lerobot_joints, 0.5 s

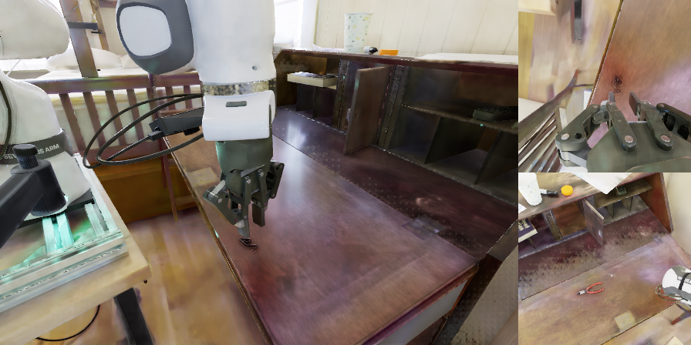R joints -69 10 7 -143 3 156 20, 229 -429 37, 4 -3 -100, 99 9 4, 29. Camera 35 -673 296, 57 67 -47, 76 -65 0
{"j1.pos": -69.1, "j2.pos": 10.1, "j3.pos": 7.0, "j4.pos": -142.7, "j5.pos": 3.2, "j6.pos": 156.3, "j7.pos": 20.4, "grip.pos": 33}

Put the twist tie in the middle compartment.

{"j1.pos": -69.2, "j2.pos": 9.2, "j3.pos": 7.4, "j4.pos": -143.0, "j5.pos": 3.8, "j6.pos": 154.9, "j7.pos": 20.1, "grip.pos": 34}
